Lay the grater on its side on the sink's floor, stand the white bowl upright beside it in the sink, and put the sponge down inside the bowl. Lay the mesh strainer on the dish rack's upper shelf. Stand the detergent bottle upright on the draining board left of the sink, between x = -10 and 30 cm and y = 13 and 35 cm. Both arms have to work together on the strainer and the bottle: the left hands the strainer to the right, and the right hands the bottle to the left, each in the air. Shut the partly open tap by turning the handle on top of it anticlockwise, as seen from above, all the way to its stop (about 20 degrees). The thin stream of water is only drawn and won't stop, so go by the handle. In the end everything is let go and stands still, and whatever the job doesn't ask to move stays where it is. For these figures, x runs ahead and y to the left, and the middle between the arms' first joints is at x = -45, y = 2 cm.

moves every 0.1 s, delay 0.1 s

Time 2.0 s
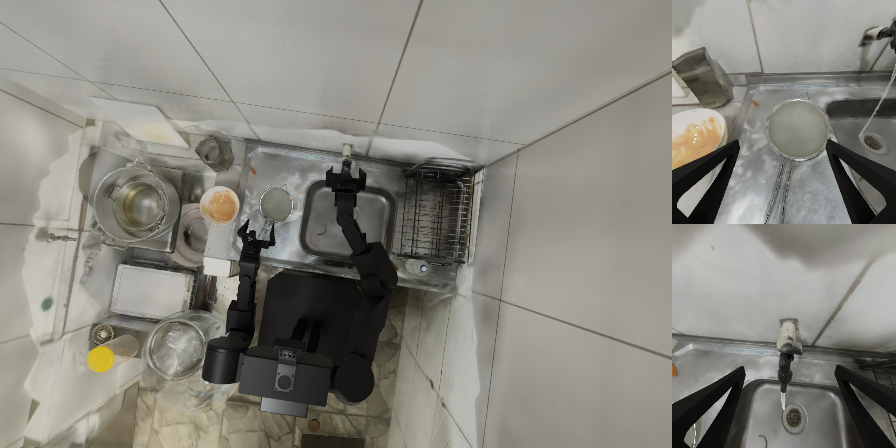C586 R508826324503563578600500496099e544813223 L422855275516538591598502482099e392865162

R502501500
hold
hold
hold
hold
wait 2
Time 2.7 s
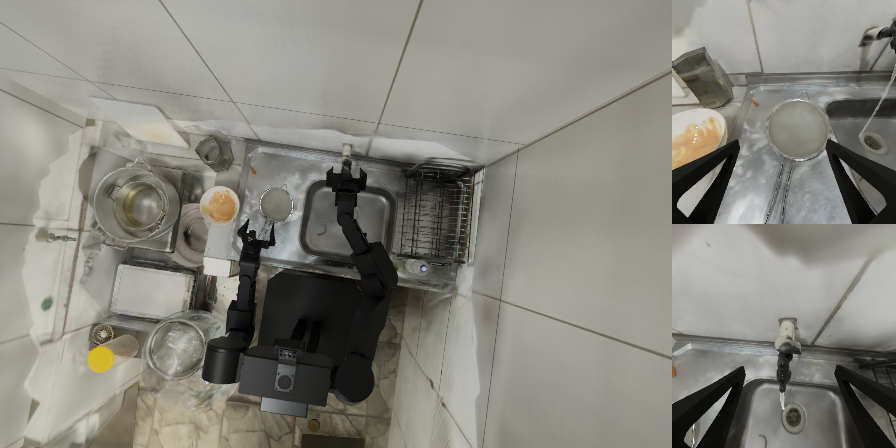C586 R509827324503564577600500495099e544813223 L422855275516538591598502482099e392865162

hold
R500505508500500500484
R501511515500500500484
R501518519499501500479
R495518519498500501489
R494515516498500501488
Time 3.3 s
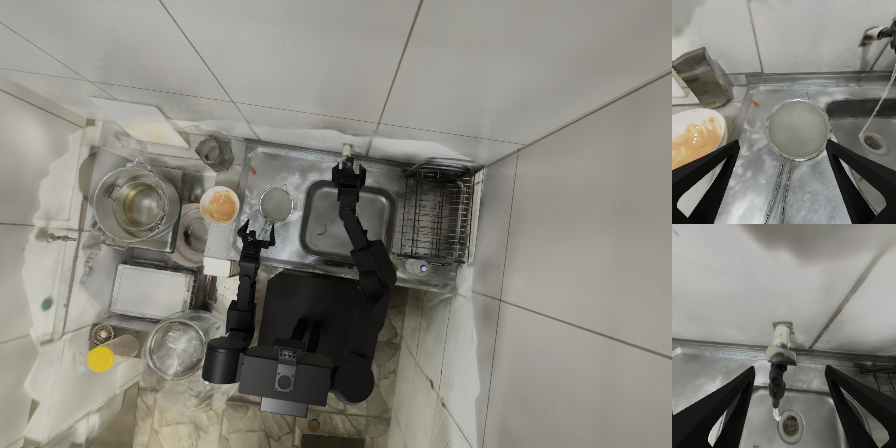C586 R510832331504564577600499496070e542811224 L422855275516538591598502482099e392865162

R498511514
R499507508
R498504502
R495499500500499502464
R494498500501499502464
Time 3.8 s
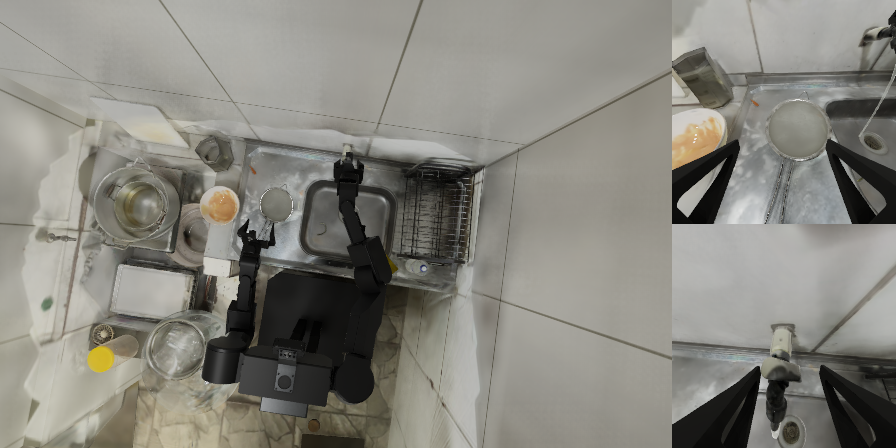C586 R510836334504565576600498496052e538809227 L422855275516538591598502482099e392865162

R496498501501500501478
R499499500501500501489
R499499500500500501489
R499499500500500501489
R500500501500496501490
R500500501500491501490
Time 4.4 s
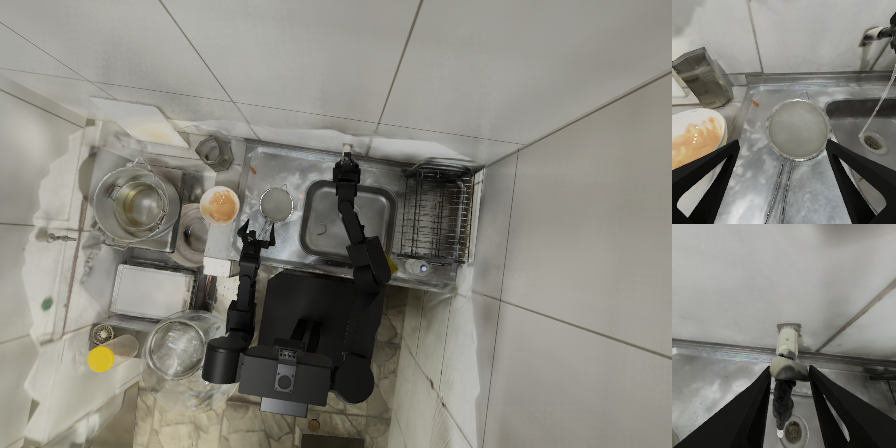C586 R509836334502565576600499498041e538809227 L422855275516538591598502482099e392865162

R501500501501486500490
R500499502501484500490
R500498502500484500490
R502499502499484500490
R501499502499486500490
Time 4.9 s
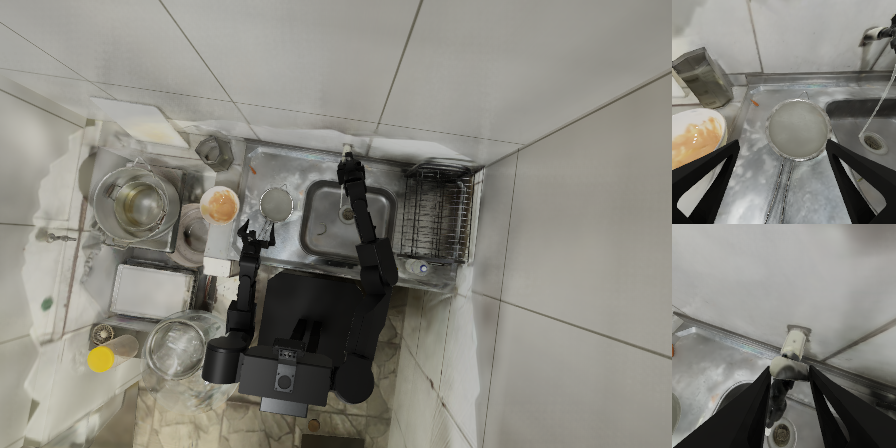C586 R509836335480564574596500526041e544807225 L422855275516538591598502482099e392865162

R502499501499488500490
R501499501500491499490
R501498501500495499490
R500499501500497498525
R499498501500498498525
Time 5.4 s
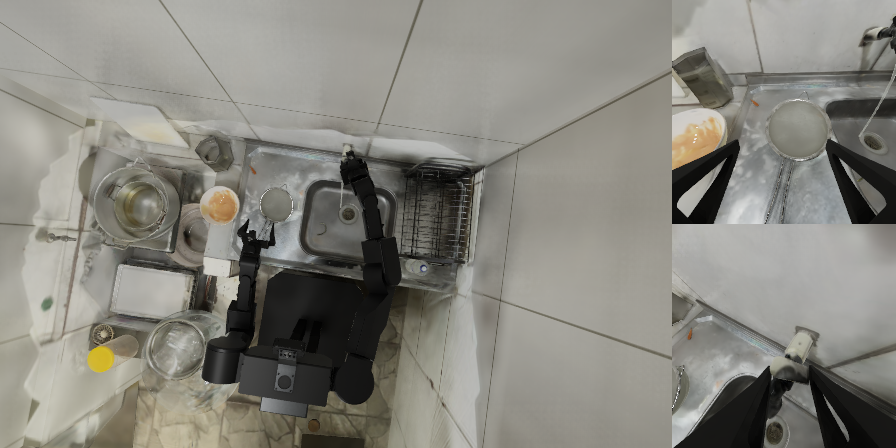C586 R509835335470564571592501538046e545803226 L422855275516538591598502482099e392865162

R500499501500499498519
R499501499
R499503499
hold
hold
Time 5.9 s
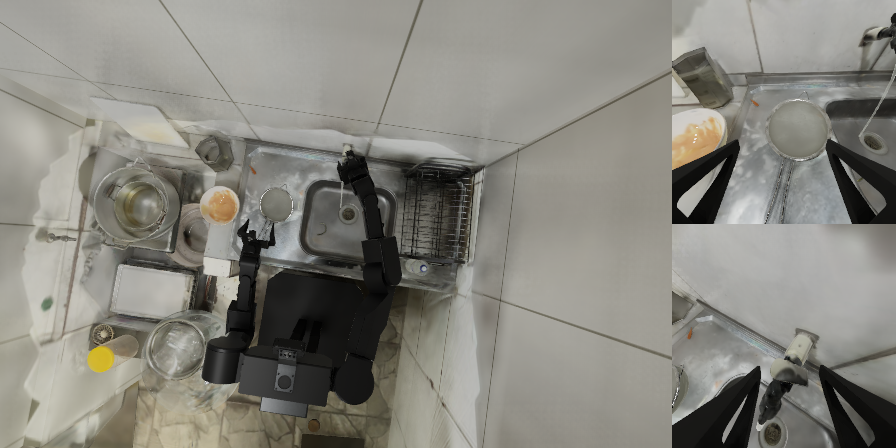C586 R509835335470564571592500539064e546803226 L422855275516538591598502482099e391865162

hold
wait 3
R504491490500500500506 L489502500494501505487
R508481479500500500506 L479504501488501511487
R514476463502500501507 L460501505483502519466
R516485450 L448497509480503524474
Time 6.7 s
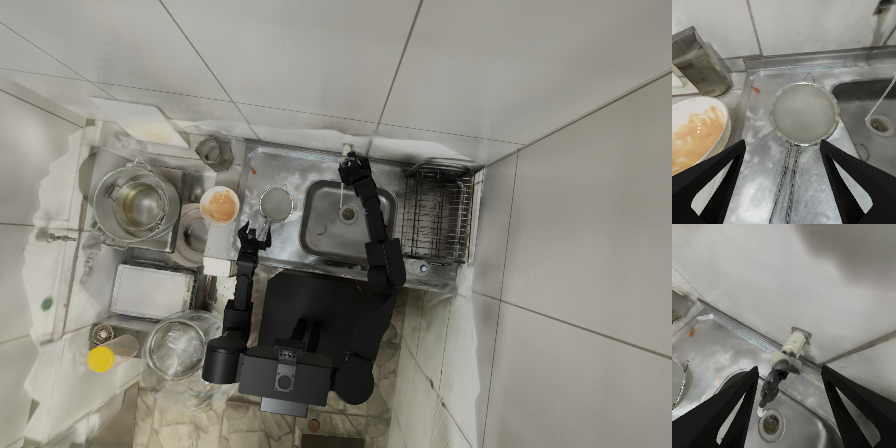C586 R513827330473565571593499536071e553805221 L416861273511558581597512478074e384862166

R514505436500501501496 L441500514482503523466
R514514431500503500495 L443508516482502520483
R511518427500503500491 L458518516488500511489
R512519427500503500495 L473516518497499504500
R514516427501503499492 L488512508
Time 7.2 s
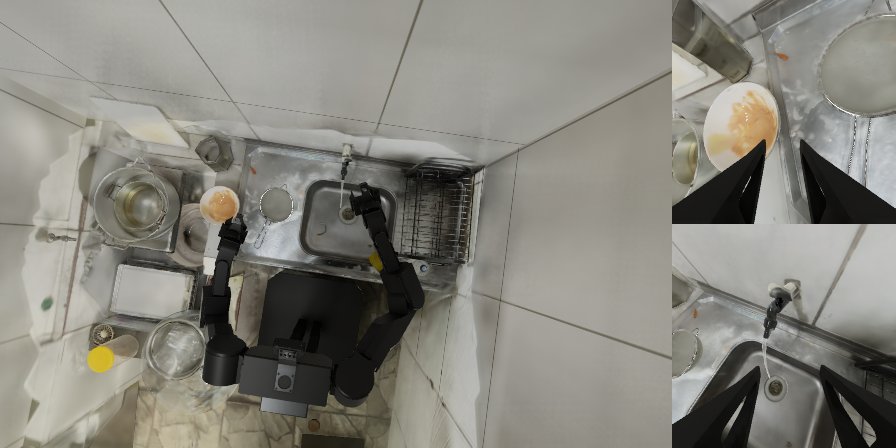C586 R523834298478567571596501529062e571819198 L394864280496575566590532469039e367854179

R517516427500504499495 L495506503
R516517427500504500491 L498499502
R517518427500505499495 L499498502
R517519426499505499492 L499498502
R516517427499504499495 L499498502
